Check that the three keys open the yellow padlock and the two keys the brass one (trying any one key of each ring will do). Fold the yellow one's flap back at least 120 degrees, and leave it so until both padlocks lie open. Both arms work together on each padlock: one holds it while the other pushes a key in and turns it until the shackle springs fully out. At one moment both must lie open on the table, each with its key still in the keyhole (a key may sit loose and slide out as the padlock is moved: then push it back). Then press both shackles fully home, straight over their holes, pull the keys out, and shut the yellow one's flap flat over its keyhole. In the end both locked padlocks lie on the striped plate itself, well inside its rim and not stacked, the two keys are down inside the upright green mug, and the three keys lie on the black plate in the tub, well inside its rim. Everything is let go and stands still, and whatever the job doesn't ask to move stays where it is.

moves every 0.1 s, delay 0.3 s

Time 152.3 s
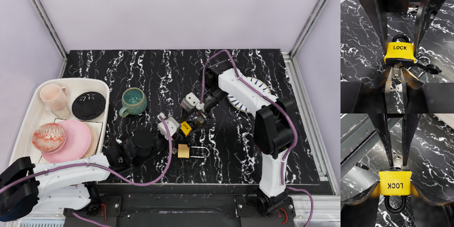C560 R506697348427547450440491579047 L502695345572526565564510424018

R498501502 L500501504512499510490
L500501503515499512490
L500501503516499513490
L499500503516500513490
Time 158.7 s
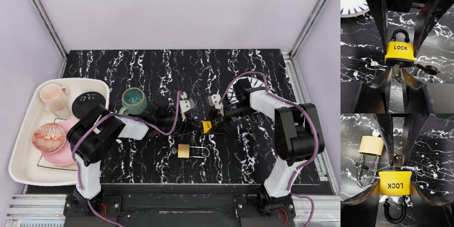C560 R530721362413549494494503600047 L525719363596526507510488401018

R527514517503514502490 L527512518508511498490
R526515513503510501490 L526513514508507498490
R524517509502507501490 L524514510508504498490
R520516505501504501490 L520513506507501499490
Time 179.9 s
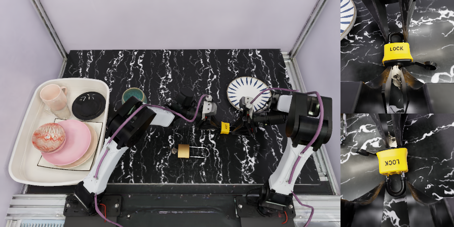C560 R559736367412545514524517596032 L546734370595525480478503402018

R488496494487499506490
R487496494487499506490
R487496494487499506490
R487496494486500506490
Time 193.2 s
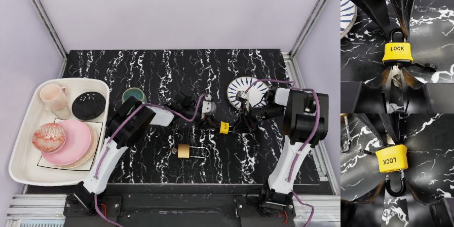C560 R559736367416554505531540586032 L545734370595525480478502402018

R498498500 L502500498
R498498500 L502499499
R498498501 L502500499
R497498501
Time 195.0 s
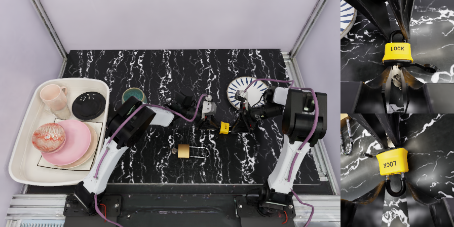C560 R558735367416554504532543585032 L546734370595525480478503402018

R487498502507499501490
R488498502508499501490
R489498502507499501490
R490498502507498501490
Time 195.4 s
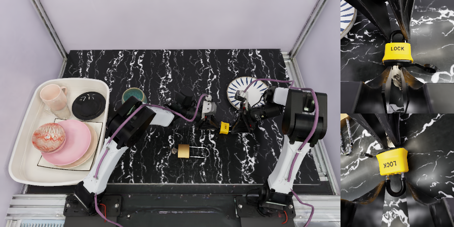C560 R558735367416554505532543585032 L546734370595525480478503402018

R490498502508498500490
R490498502508498500490
R490499502509498500490
R491499502509498500490
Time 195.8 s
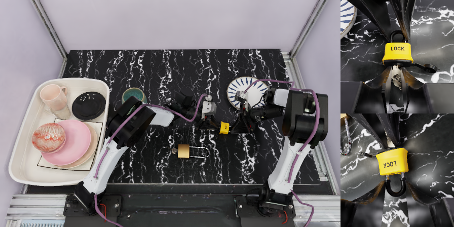C560 R558736367416554506533540586032 L546734370595525480478503402018

R492499502509498500490
R491498502509498500490
R491499502509499500490
R491499502509499500490
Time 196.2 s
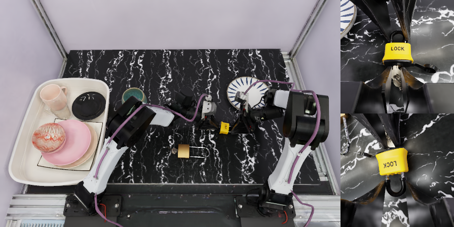C560 R558736367417555508533537587032 L546734370595525480478503402018

R492499502509498500490
R491498502508498500490
R491498502508498500490
R490499503508499500490
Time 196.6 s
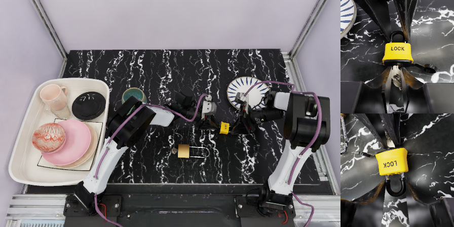C560 R558736367417555511533533589032 L546734370595525480478503402018

R490498503509499500490
R490498503509499499490
R490498503508499499490
R491498503507498499490
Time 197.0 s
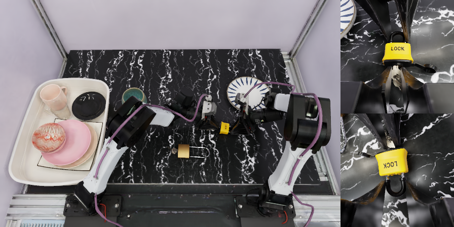C560 R558736367417555513533530589032 L546734370595525480478503402018

R491498503506498499490
R492498503506498499490
R493498503506498499490
R500500500500500500490
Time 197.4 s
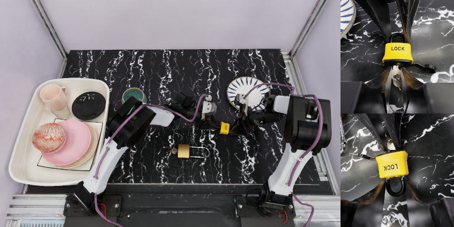C560 R557736367417554514534527590032 L546734369594525479478503403018

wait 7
R496499502
R490499503499500500490
R489499503
R485499503498500500490
R483499504
R482498505498499500490
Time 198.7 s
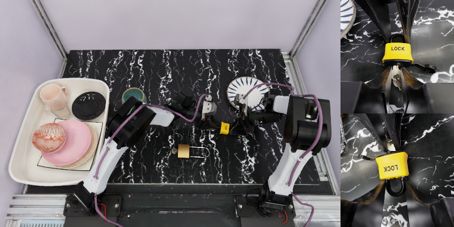C560 R556736367417554514533527590032 L546734369594525479478503403018

R479498505
R477498505499498501490
R476498505
R478498505501497502490 L502499500
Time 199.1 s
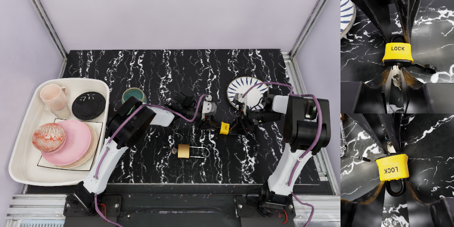C560 R556736367417555514535530589032 L546734370594525479478503402018

R479498504502497502490 L503499499
R481498504502496502490 L503499499
R482498504502496503490 L503499499
R482498504503496503490 L503499499
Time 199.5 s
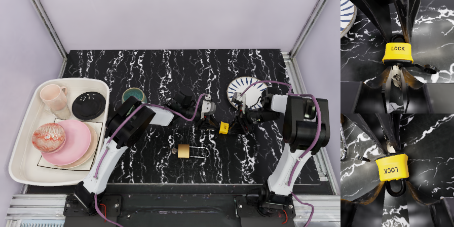C560 R555736367418556513537532587032 L545734370594525479478502402018

R482498504503496503490 L503499499
R482498503503496503490 L503499499
R482498503503496503490 L503500499
R500500500500500500490 L503499499
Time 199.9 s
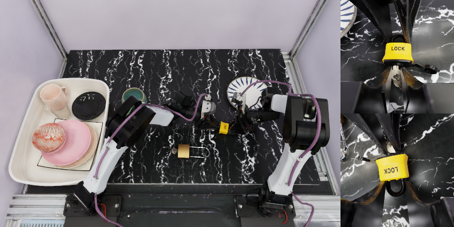C560 R555736367418556513537533587032 L545734370594525479478502402018

L503499499
R500499500 L503499499
L503499499
L503500499
L503499499
L503499499
L503499499
L503499499
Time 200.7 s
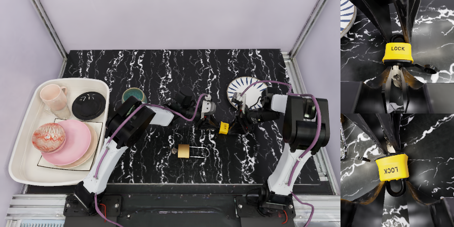C560 R555736367418556513536532587032 L545734370594525479478502402018

L503499499
L503499499
L503499499
R500499501500500500514 L503499499
R501500500500500500512 L503499499
R501500500500500500511 L503499499
L503499502
R500500502508498501509 L502499503
R500500503515497502509 L502499503
R500499502520495504515 L502499503
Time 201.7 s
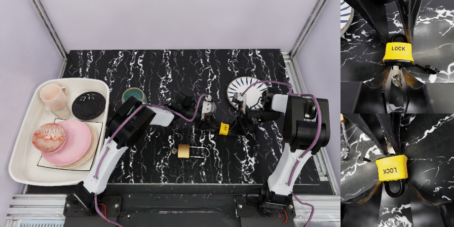C560 R555735367418555513536534587042 L545734369594525478477501403018

R499499502525494504510 L502499504503499499490
R498498503528493503515 L501499505503498499490
R498498504529492503509 L501499506503498499490
R498497504523494502506 L501499507503498499490
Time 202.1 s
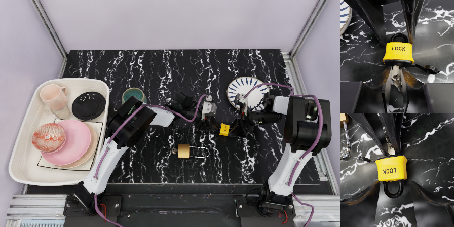C560 R555735366415551515533529590053 L546734368594525477476501403018

R502496505517496499500 L497499511502497499490
R503495506512499498500 L493499514502497499490
R503495506510499498500 L494499513501497499490
R503495505508500498500 L495499511
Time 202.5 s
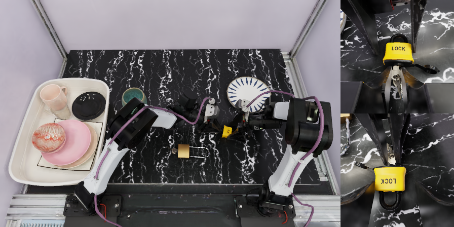C560 R554736365412543519526513596065 L548734365594526476475502403018

R504495505507500498500 L495499510
R503495503505501498500 L496499508
R502496501503501498500 L498499505
R502498500 L500499502
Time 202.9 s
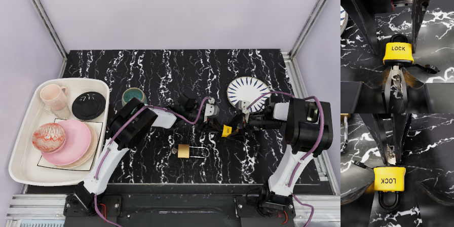C560 R554736366412542520525507597065 L548734366594526477476503403018

hold
R502502499 L501499499
R502503498
R501503498
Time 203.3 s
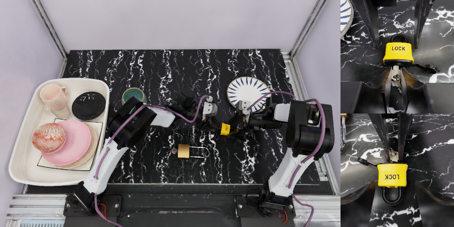C560 R554734367412542522525501597065 L546734368594525479477503403018

R501503498
R501503498
R501503499
R501502499
hold
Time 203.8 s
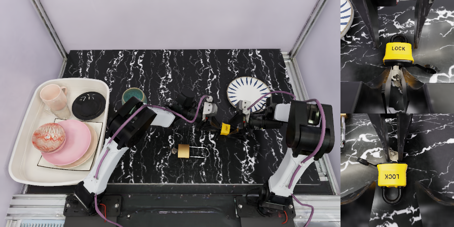C560 R554734367412542522525502597065 L546734368594525479477503403018

hold
hold
hold
hold
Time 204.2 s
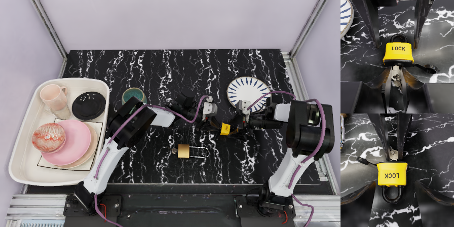C560 R555734367413543522526502597065 L546734368594525479477503403018

hold
R496502499
R493503499
R490504499
R489504500
R488503501502499501500
R487502502503498500500
R490501503503499500500
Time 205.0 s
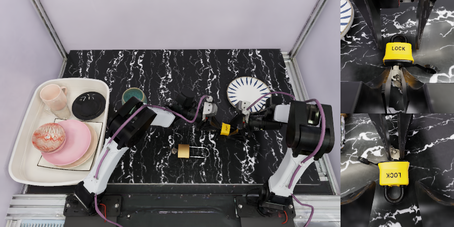C560 R554735366413543522527505596065 L546734369594525479477503403018

R492500503503499500500
R494499503
R496499502
R496499501
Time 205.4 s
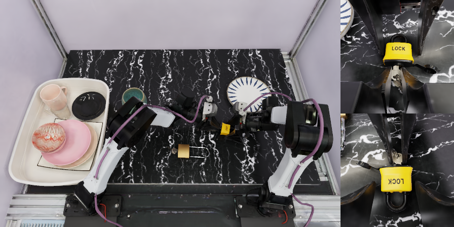C560 R552736366413543522527505596065 L546734368594525479477503403018

R496499500
R496499500
R497499500
hold
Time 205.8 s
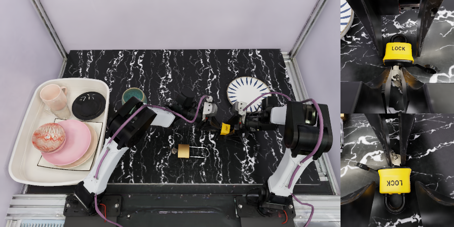C560 R551736367413543523527504596065 L546734368594525479477503403018

hold
hold
hold
R501499500500500500460
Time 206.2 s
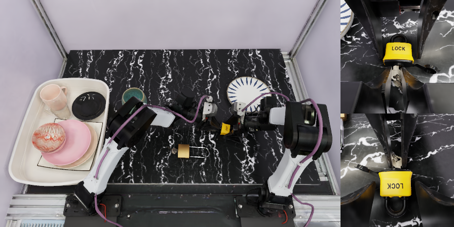C560 R550737367412543522526503597065 L546734368594525479477503403018

R501499500500500500460
R500499500500500500460
R500499500500500501460
R500499500500500501460
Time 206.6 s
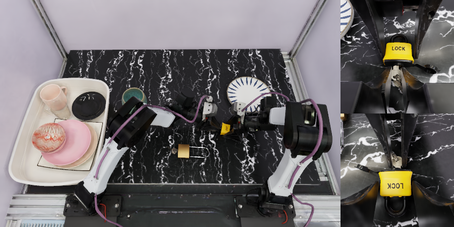C560 R550737367413543522526503597051 L546734368594525479477503403018

R500499500500500501460
hold
hold
hold
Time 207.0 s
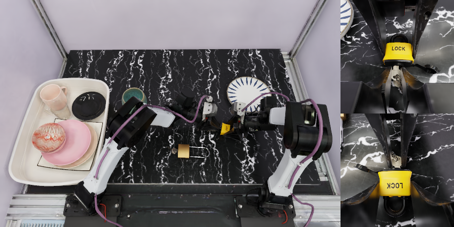C560 R550737367413543522526503596048 L546734368594525478477503403018

hold
L497500501
L493500502
L488500502
L484500503
L482500504
L481500505
L482500505499499503490
L483499504499499503490
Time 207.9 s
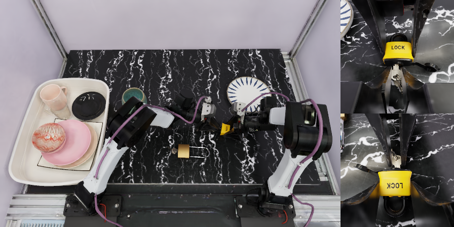C560 R550737367413543522526503596048 L545734368595523478476505403018

L483499504499499503490
L484499503498498503490
L487499503498498503490
L490499502498499503490
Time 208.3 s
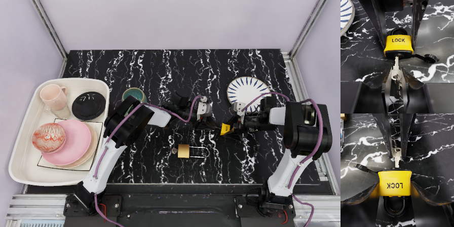C560 R550737367413543522526503596048 L542734369595523477475506403018

L493497501498499503490
L494496501498499502490
L494495502
L494495502
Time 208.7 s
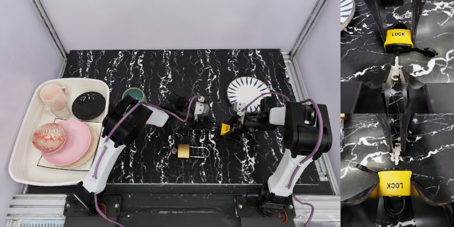C560 R550737367413543522526503596048 L540735370595524478476505403018

L495495502
L496496501
L498498500
hold
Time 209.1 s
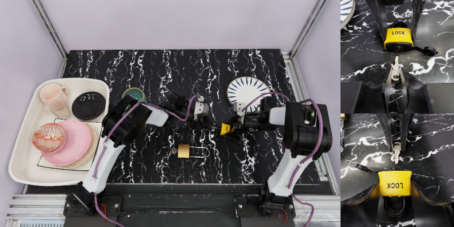C560 R550737367413543522526503597048 L539735370595524478477504403018

L500502499
hold
hold
hold
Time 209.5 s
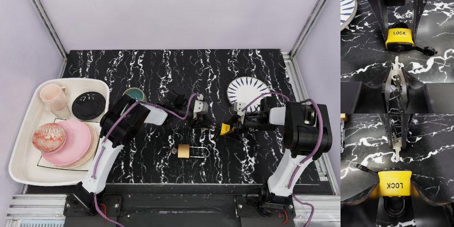C560 R550736367412543522526503597048 L538734370594525478477503403018

hold
R511496498 L499488500
R523492496 L498475500
R532488493 L497465499501499501490
R536485492 L496457498
R536485487498498499490 L494460491501495503490
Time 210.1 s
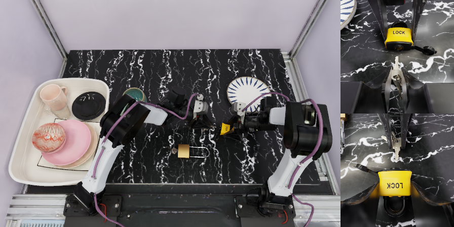C560 R551736367412543522526503597048 L538733370594525478477502403018

R535487481495497500490 L492469484500490505490
R531483479493497500490 L490484476499485508490
R527478478492496501490 L491491473499481509490
R506471481491492502490 L493495471499480509490
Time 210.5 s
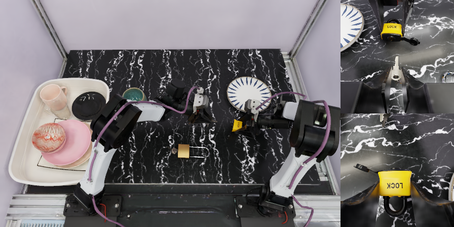C560 R563731368414543527529498596048 L537720369595525480478506403018

R488468486489489503490 L493496473500478508490
R470474488488488503490 L491495478501476506490
R458480489488489503490 L489495481502474504490
R454488490489493503490 L489493482503473502490
